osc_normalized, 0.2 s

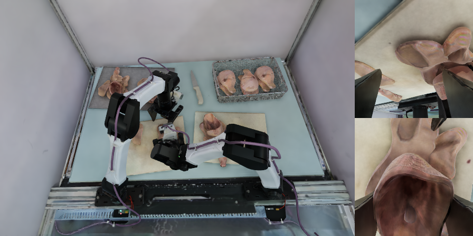R 213 101 28, 79 24 -56, 26 -96 -4, 76. L 325 128 60, -8 3 -100, -55 -84 2, 83. Camera -200 16 931, 53 4 -85, -2 -100 -6

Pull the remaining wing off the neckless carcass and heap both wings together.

[0.000, 0.000, 0.000, 0.000, 0.000, 0.000, -0.29, -0.047, -0.114, -0.005, 0.031, 0.030, -0.083, -0.99]
